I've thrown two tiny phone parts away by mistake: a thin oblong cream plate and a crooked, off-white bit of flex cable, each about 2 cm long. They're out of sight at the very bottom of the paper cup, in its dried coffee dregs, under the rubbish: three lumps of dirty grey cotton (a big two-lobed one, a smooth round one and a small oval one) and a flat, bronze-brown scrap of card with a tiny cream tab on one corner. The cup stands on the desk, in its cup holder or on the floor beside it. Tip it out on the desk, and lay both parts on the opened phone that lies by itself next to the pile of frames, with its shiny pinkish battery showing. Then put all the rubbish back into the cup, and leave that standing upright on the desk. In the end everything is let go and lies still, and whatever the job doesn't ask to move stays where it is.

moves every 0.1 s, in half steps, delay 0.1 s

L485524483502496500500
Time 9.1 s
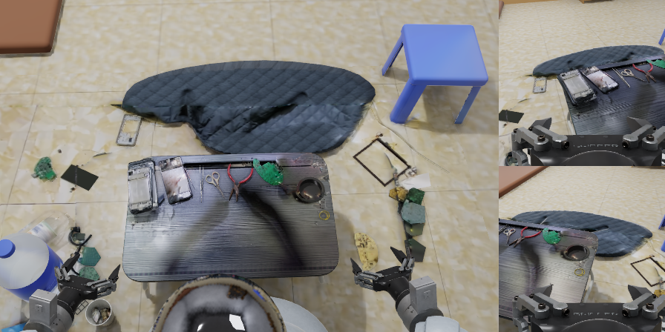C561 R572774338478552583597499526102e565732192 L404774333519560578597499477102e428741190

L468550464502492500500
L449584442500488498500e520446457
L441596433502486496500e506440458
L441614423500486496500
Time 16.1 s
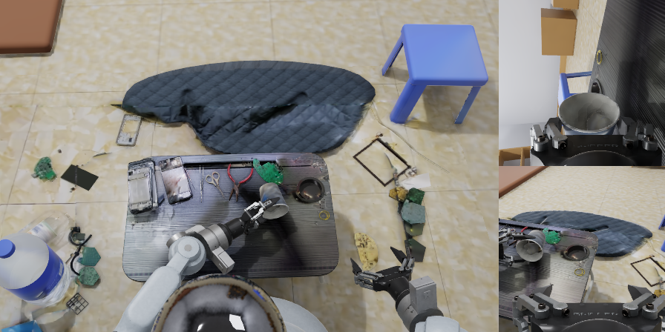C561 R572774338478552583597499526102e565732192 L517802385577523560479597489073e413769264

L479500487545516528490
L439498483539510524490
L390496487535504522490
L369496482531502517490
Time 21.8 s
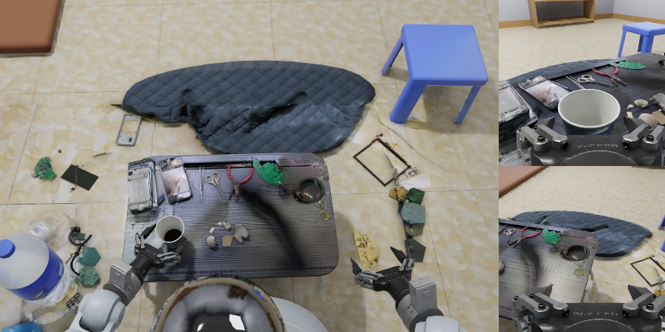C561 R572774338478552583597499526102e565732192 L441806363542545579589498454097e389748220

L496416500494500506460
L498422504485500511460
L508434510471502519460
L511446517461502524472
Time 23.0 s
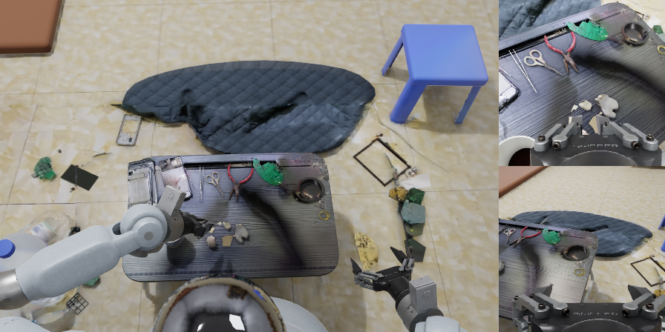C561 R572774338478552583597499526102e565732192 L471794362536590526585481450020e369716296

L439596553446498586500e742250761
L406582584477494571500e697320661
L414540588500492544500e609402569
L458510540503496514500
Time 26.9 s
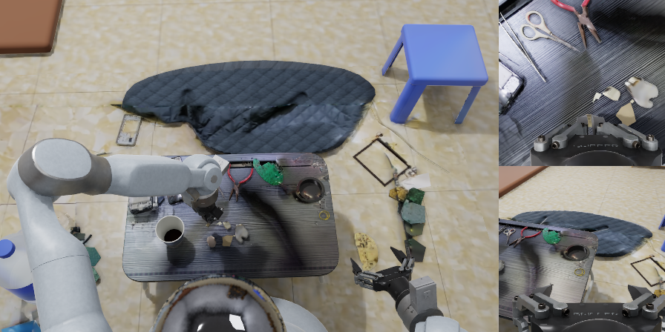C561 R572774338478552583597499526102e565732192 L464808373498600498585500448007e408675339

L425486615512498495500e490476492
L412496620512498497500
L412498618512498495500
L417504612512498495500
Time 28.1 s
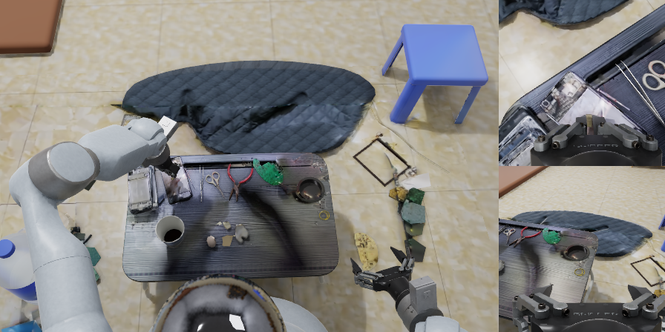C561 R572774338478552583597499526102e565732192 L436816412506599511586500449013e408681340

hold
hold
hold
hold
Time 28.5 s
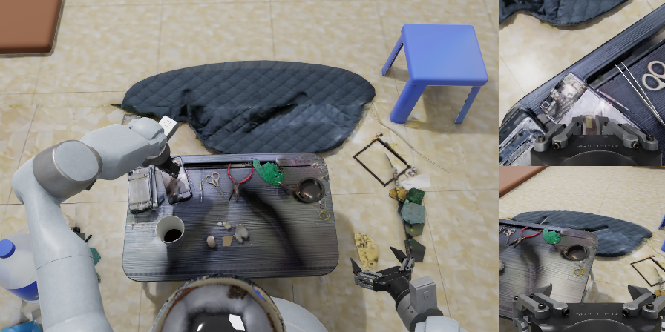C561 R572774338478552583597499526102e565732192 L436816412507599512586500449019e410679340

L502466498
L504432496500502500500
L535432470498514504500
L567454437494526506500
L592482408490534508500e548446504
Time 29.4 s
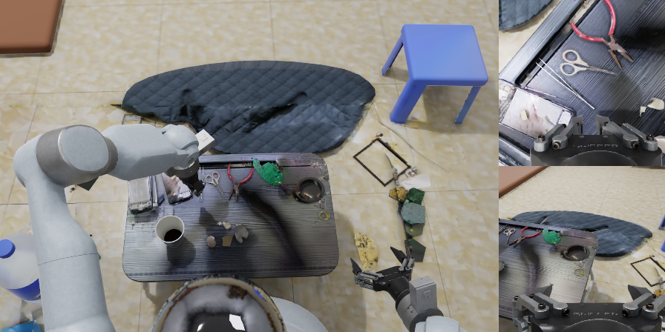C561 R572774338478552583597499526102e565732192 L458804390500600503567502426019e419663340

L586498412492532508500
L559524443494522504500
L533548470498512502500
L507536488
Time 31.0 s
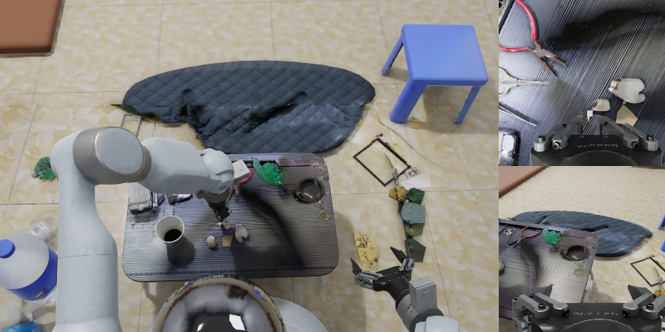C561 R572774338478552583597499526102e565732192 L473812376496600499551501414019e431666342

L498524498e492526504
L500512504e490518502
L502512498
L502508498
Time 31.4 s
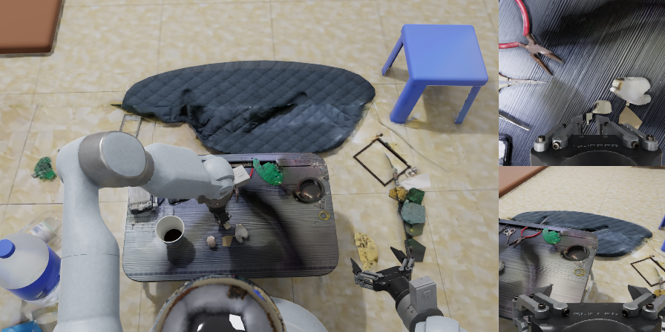C561 R572774338478552583597499526102e565732192 L473817376495600499551501414019e431671344

L500508496
L500508496500500498492
L500508496498500498493
L500508496500500500489
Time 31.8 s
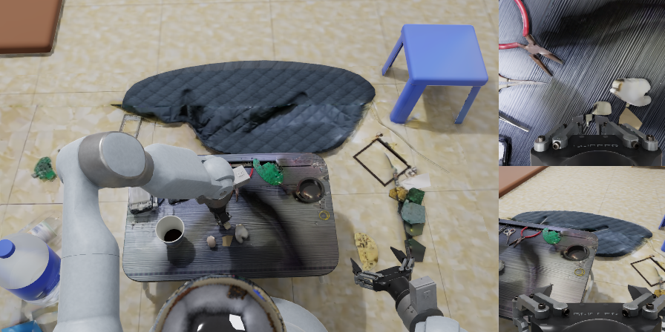C561 R572774338478552583597499526102e565732192 L473817376496600499551501414015e431672344

L498508496500500500493
L498506496
L496506496
L496506496
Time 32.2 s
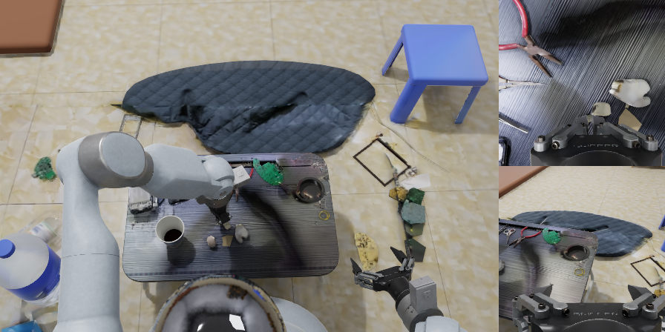C561 R572774338478552583597499526102e565732192 L473818376496600499551501414007e430671343

L496506496
L496506496
L498506496
L498506496
L496506496
L496472496
L496440496
L475426523
L456434546
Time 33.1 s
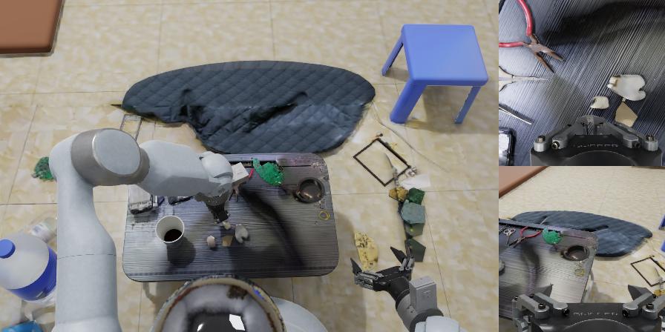C561 R572774338478552583597499526102e565732192 L472811376496600498551500414007e429667342

L423464571
L408488588
L402498592
L402500590
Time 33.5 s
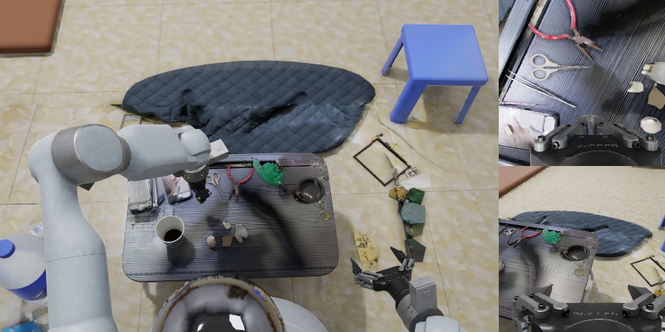C561 R572774338478552583597499526102e565732192 L458805389497600498550500413007e423664341

L410508584
L416514578
L448540548
L473560523
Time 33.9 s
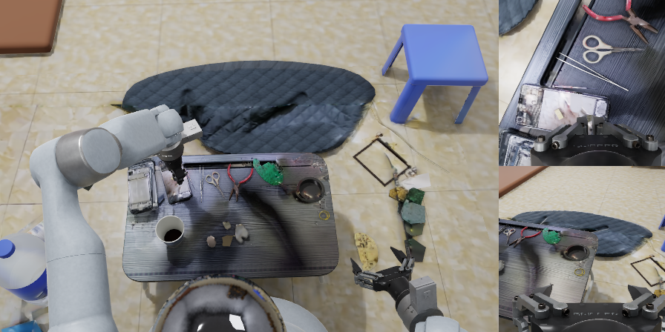C561 R572774338478552583597499526102e565732192 L441808406496600499551501414007e422671342

L492550500
L498528498
L498508506502500502513
L500504502500500502513
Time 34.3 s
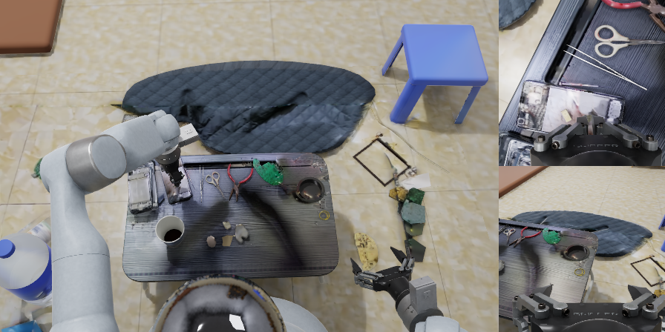C561 R572774338478552583597499526102e565732192 L440815406496600498551500414009e422677343

L500502498500500500510
hold
hold
hold
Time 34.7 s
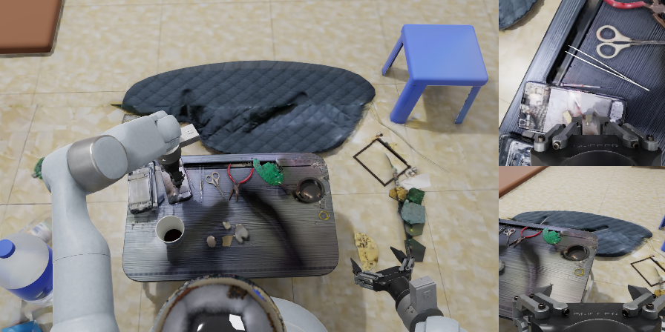C561 R572774338478552583597499526102e565732192 L440815406496600499551501414020e422676343

hold
L502466498500498500500
L504432496500496500500
L525434487502474500508
L543456472500454500508
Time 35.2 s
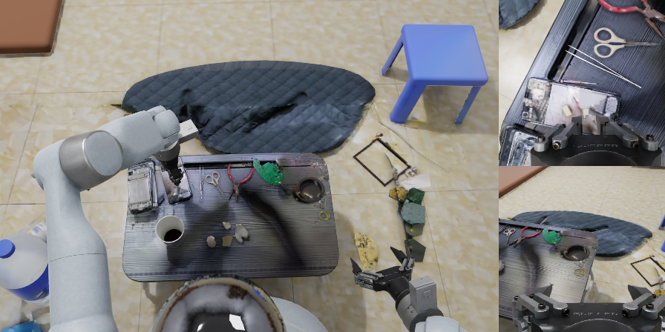C561 R572774338478552583597499526102e565732192 L440808405495600499556502417021e422671342

L560484449498446498506
L562494451500442498500
L554498448498440502500
L555498444498440502500
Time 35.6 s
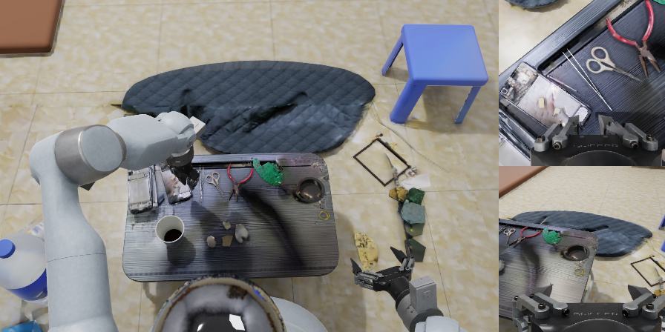C561 R572774338478552583597499526102e565732192 L451804395498600497586500449027e423665341

L558496449500440502500
L560496449500442500500e378598492
L562498449498442500500e315704477
L577496441498428492500e332768456
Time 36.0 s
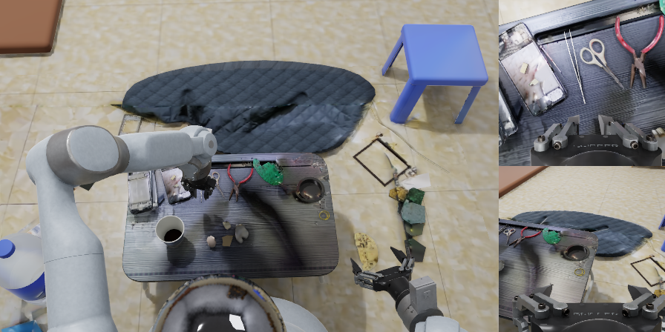C561 R572774338478552583597499526102e565732192 L460804386495600498599504485027e419670340

L583488436496418492500e404726456
L579484432496410492500e458672462
L571506439494430492500e497614474
L560524455496456494500
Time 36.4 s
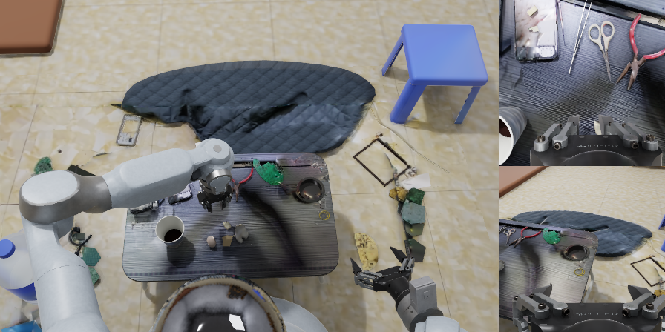C561 R572774338478552583597499526102e565732192 L474804374499600497593502537027e402704335

L531520475498478498500
L510506490e502520494
Le498514494
L504500498
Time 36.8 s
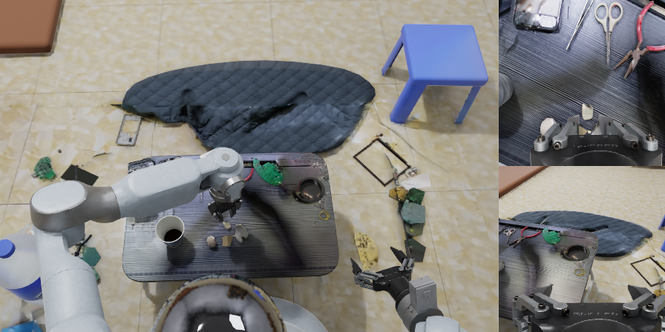C561 R572774338478552583597499526102e565732192 L479806370501600496586501550027e404712334

hold
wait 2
L498518500500502500500
L498536498
L496548496500502500500e503548482
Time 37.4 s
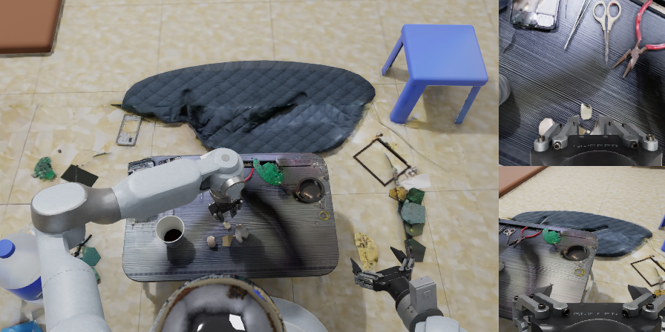C561 R572774338478552583597499526102e565732192 L480808370501600496587501549027e404714333

L496550496e505554480
L502536492
L502522500
L502512502
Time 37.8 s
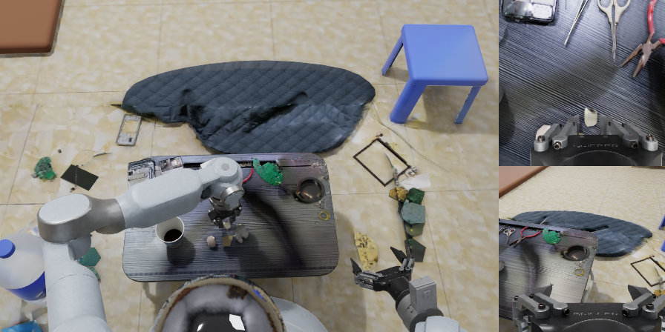C561 R572774338478552583597499526102e565732192 L479817369501600496587501549027e404721330

L500510500
L500508500500500500472e502520490
L500506500500500500472e502520490
L502504496498500500482
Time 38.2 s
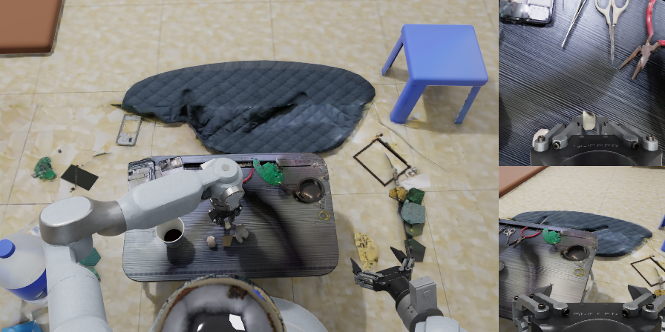C561 R572774338478552583597499526102e565732192 L479817370501600496588501548013e405723330

L502502498500500500492
L500504498500500500492
L500504498500500500492
L500464498
L500426498
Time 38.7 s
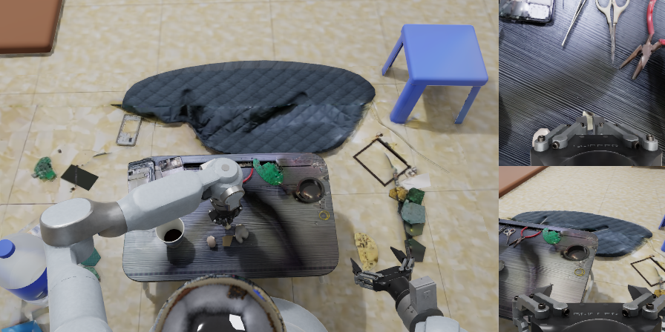C561 R572774338478552583597499526102e565732192 L479817369501600496587501548008e404723329

L494386506502502498492
L484368503504504498492
L436404491506514500492e429464475
L399446479508524500492e402472449
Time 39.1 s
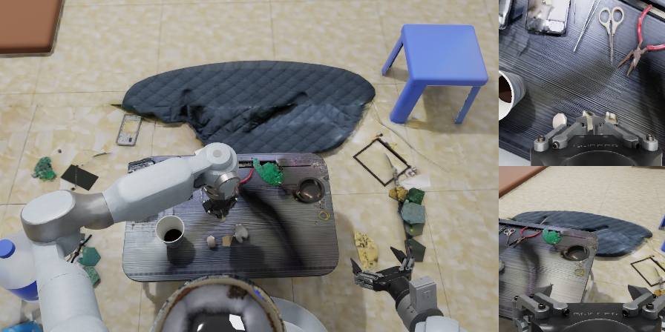C561 R572774338478552583597499526102e565732192 L475797368501600496589501546008e397715329

L371484466506526502492
L374496462506528502492
L389504467506524502492
L405510470504520502492
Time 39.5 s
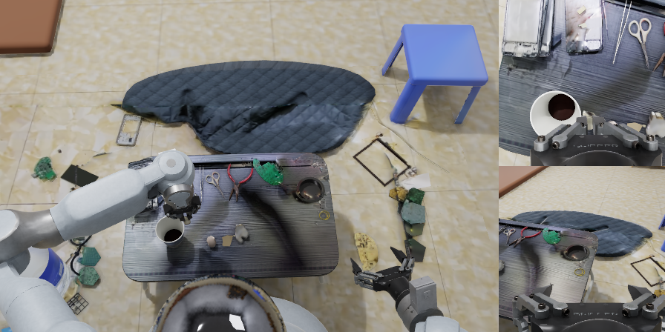C561 R572774338478552583597499526102e565732192 L449793364499600501596501529008e378710316

L451508478502510500492
L484504489
L506500496e500490504
Le502490504
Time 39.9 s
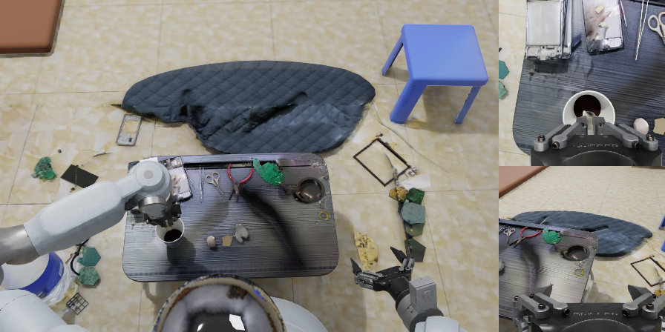C561 R572774338478552583597499526102e565732192 L440794360499600502597500523008e370707308

hold
hold
hold
L498524506
L497550512
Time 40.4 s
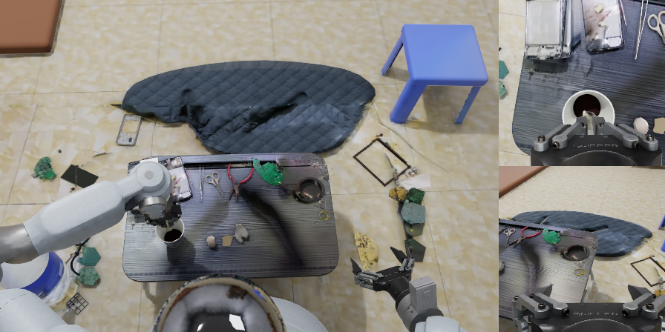C561 R572774338478552583597499526102e565732192 L440794361499600503597500523008e370707309

L494568510
L492568510
L494548506
L496532500e508498510
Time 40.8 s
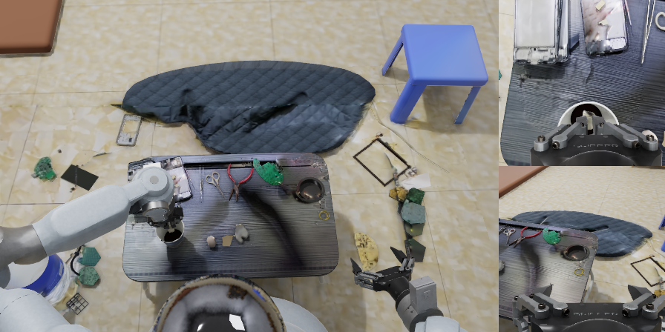C561 R572774338478552583597499526102e565732192 L440805363499600503597500522008e372710309

L498516500500500500514e504490510
L494506502500500502513
L496502504500500502510
hold
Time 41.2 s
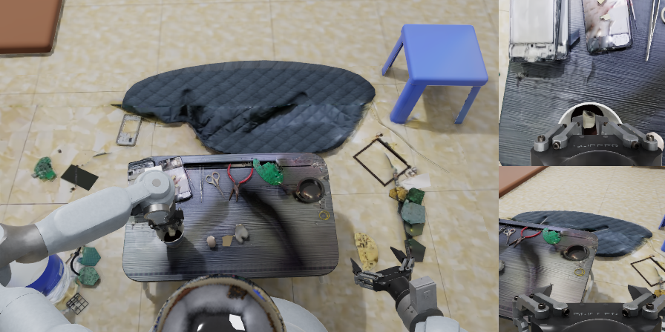C561 R572774338478552583597499526102e565732192 L440809363499600503597500522018e373710310

hold
hold
hold
hold
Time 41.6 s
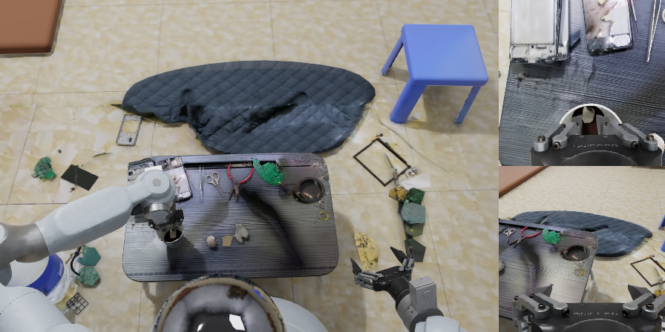C561 R572774338478552583597499526102e565732192 L440809363499600503597501522020e373710311

hold
L500466500
L500434500
L514408503502500498513
L524400501500500498513
L568446491498502498509
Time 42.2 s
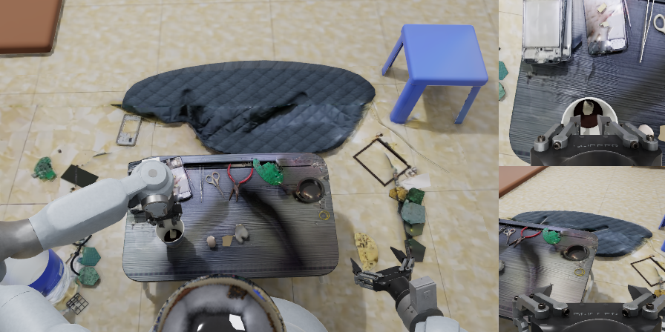C561 R572774338478552583597499526102e565732192 L440796362498600501597502523027e373706312

L607496485496502498500
L618542469492504496500
L599566475492500498500
L565572481494500500500
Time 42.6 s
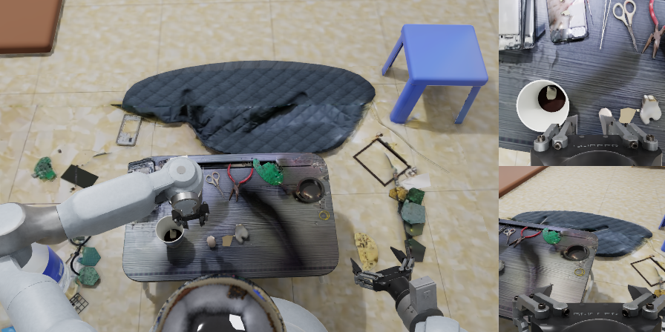C561 R572774338478552583597499526102e565732192 L460796359500600498597500522032e382708321

L543570486
L512542493
L504516492e506500504
Le502492504
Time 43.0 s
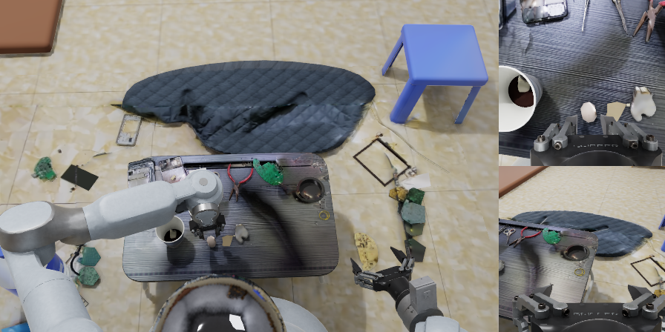C561 R572774338478552583597499526102e565732192 L467806357500600496598501522032e389715324

hold
hold
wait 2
L500516500498490500500
L502532500498480500500
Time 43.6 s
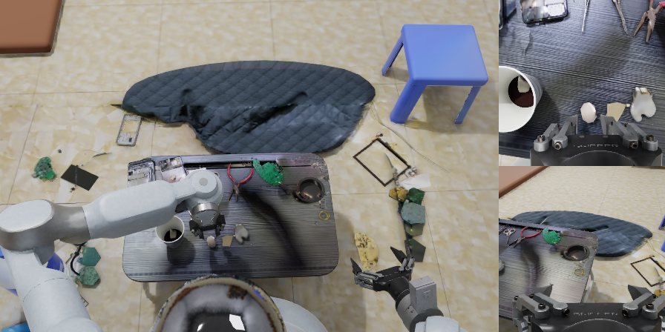C561 R572774338478552583597499526102e565732192 L467807357500600496597501523032e389714325

L502540498498476500500
L502540498500476500500
L500532500500486500500
L500522498
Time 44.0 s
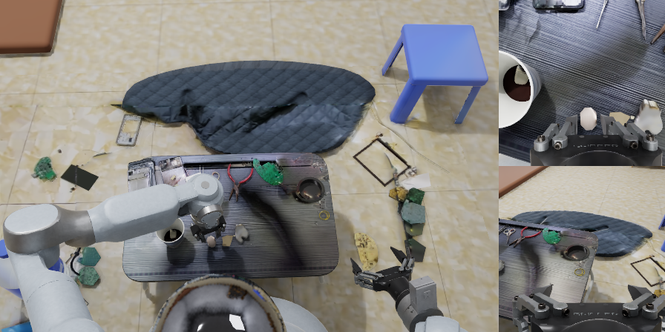C561 R572774338478552583597499526102e565732192 L468814357501600496592501538032e391718324

L500512500500500500467
L500508496500502500467
L502504496500502500478
L500502498500500500488
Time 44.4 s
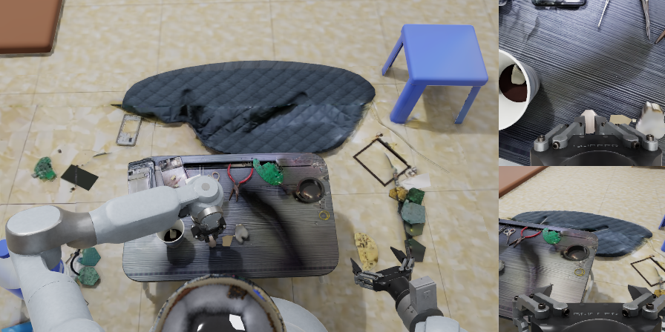C561 R572774338478552583597499526102e565732192 L468816357501600496592501539013e391719324

L500502498500500500488
L500502498500500500488
L500472498
L500442498
L500406504
L500388508
